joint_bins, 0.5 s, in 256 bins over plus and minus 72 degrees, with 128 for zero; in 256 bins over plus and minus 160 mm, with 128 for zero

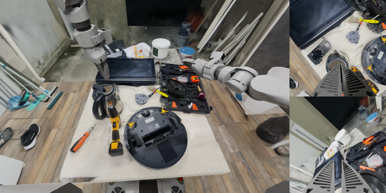R joints -35 -79 -36 -118 124 6 -15, 671 -232 249, 88 33 -35, -3 -69 -72, 18. L joints -68 46 115 -89 -121 79 12, 518 214 262, 9 -7 -99, -59 -81 0, 1. Base. Head 0 49. Camera 46 25 650, 66 -1 -75, -1 -100 1

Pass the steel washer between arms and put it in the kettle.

122 131 136 129 126 125 127 40 127 126 132 131 130 128 124 0 128 128 128 128 128
